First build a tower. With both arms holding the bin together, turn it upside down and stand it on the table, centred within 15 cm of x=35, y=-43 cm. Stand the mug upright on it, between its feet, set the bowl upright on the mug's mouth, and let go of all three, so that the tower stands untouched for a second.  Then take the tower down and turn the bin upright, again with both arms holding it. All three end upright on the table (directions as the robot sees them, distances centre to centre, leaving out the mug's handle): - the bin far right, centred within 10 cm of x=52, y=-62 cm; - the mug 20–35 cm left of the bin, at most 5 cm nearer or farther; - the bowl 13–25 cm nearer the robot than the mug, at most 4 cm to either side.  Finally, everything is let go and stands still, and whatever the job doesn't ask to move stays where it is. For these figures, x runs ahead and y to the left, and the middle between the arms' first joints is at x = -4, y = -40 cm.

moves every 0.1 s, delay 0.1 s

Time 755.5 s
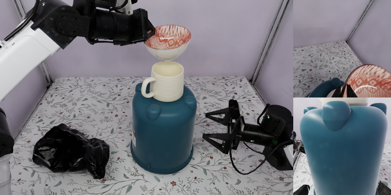C540 R544620361405504531531501595094 L503552383562537569578462450009

L507499504
L504496502502501498493
L502492500502501497493
L501491499502501497493
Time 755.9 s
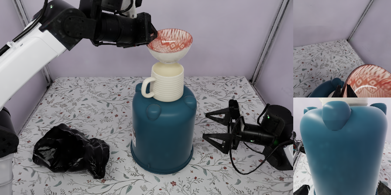C540 R544620361405504531531501595094 L504554384562538569578463450009

L500492499502501497493
L500493499
L499495499
L498498498
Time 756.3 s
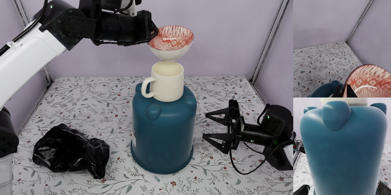C540 R544620361405504531531501595094 L505552385563536569578463449009

L498499498
L497499497
L497495496
L497496496
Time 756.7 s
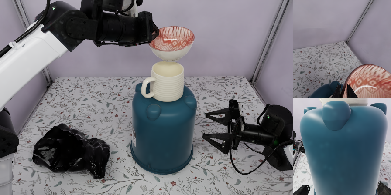C540 R544620361405504531531501595094 L505553385563536569577463449009

L497496496
L498498498
hold
L500504501
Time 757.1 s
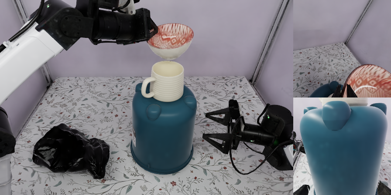C540 R544620361405504531531501595094 L504551384564534569577462448009

L501505501
L501505501
L501505501
L486501500498502502493
L472497498496504502493
L470496497496505502493
L461493502497506501493
